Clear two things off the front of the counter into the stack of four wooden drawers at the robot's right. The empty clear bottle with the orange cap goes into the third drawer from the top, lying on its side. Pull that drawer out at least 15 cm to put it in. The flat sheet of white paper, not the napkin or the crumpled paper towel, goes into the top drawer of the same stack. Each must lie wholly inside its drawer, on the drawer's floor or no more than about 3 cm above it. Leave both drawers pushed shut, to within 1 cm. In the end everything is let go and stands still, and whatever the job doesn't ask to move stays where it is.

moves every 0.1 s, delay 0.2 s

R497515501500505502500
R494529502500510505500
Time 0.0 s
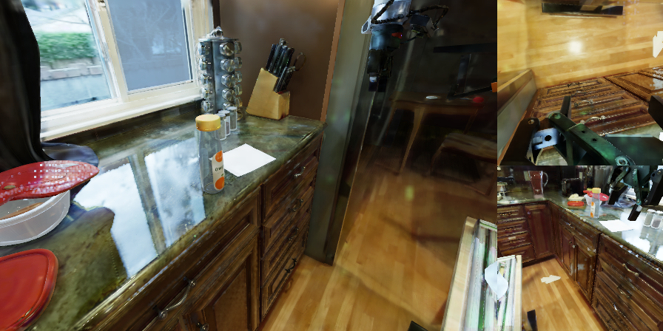C529 R594537426499597478432483429088e642449332

R492539502500514507500
R493546502499517508500
R493548502499518508500
R493545503500518508500
R493545503500519508494
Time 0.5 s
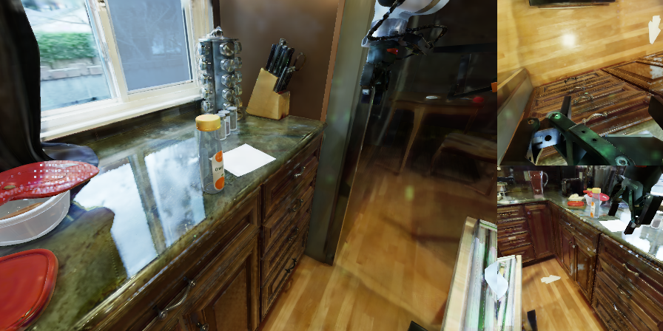C529 R591550426489597478424477439088e641449334

R493545503500519508494
R494542503500518507495
R494543503500518507500
R493544504500519507500
R494543504500518507500
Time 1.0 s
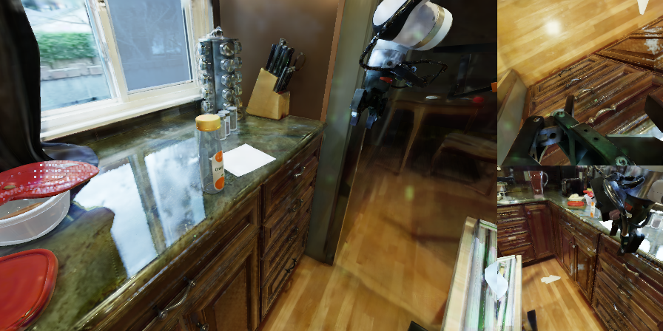C529 R588567427475595481416469456082e638449338

R494545504500518507500
R494546504500517508500
R494544504501516507500
R493545505501515507493
R493546505501516507493
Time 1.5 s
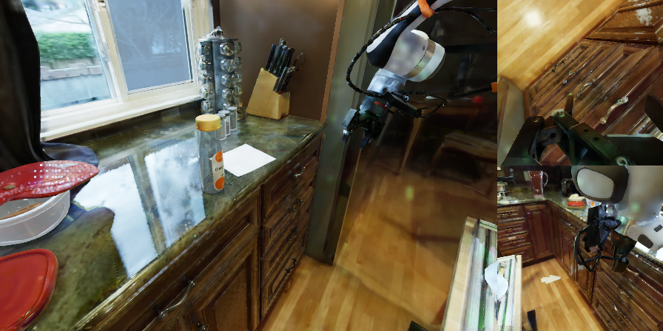C529 R585584428461591488412459477082e632451344

R492545505501515506495
R493547505501515506500
R493548506501515506500
R494546506501515505500
R494547508501514505500
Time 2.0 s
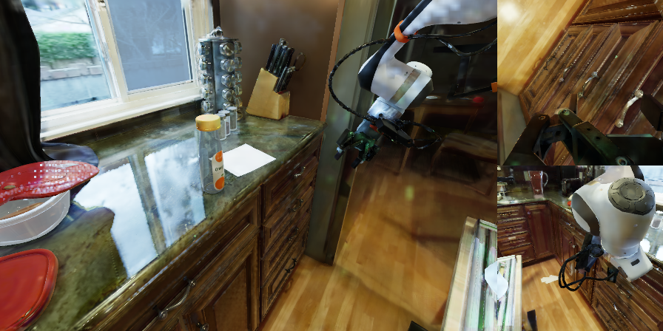C529 R582598428451587496413451494075e625455353

R493547512501514506500
R493546514502514506500
R494548515502513506493
R493550514503512507493
R491550514503511507495
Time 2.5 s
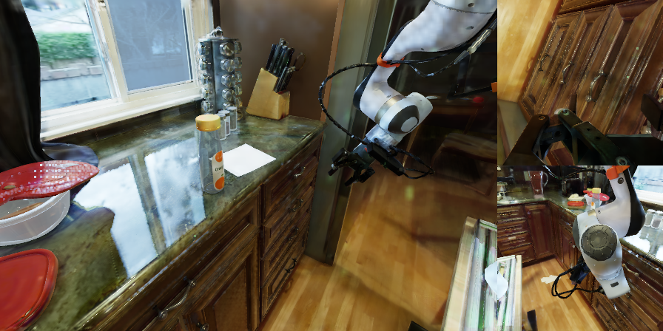C529 R579617428444582507418443512074e614465364

R491552514503510508500
R491552514503509508500
R491553514504509508500
R494539513503507505500
R494539512503507505500
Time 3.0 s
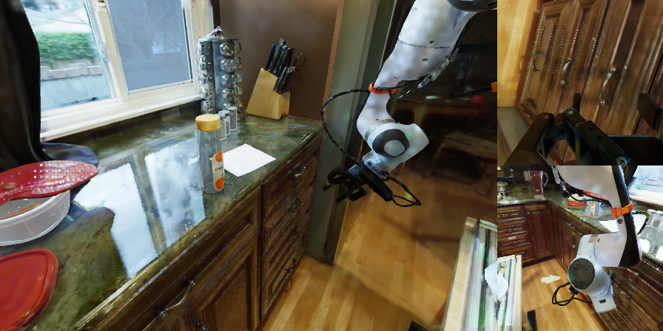C529 R575634430438576517426435521069e607477375

R492540513504507506500
R490544513504508507500
R494537510503506505500
R495540510503507505493
R494542511504508506493
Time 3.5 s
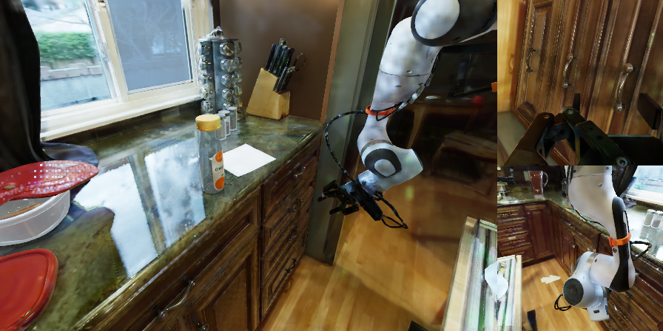C529 R573647431435572524432431525069e603489382

R492546512504509507495
R494538509503506506500
R495541509503507506500
R494542511504508506500
R493544512504509506500
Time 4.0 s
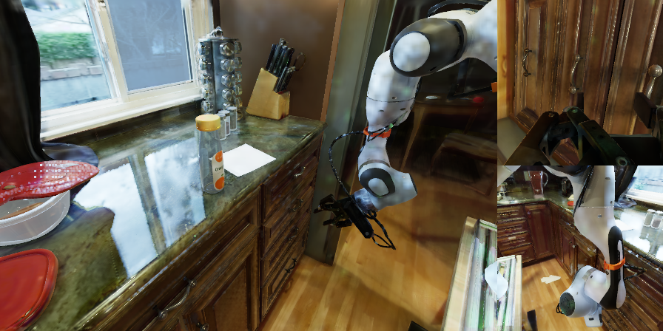C529 R570661432433567532440425528062e600503388

R494537510504507505500
R495535509503506505496
R496530509503506504500
R497526510503506504500
R497523509503505504500e517527513
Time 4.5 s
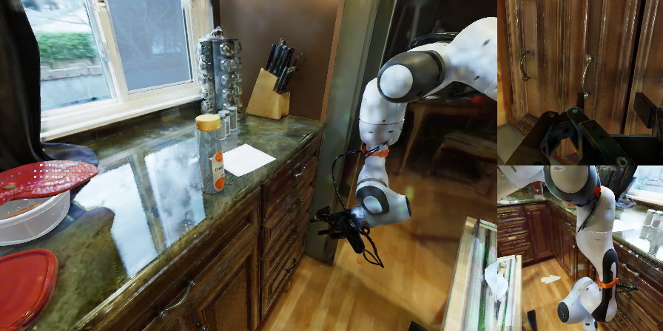C529 R568675433431561540448421531058e599518392

R498520509503504503500e520523514
R499516509503504503500
R501513510503504502500
R501512509502504502500
R499512507502504502500
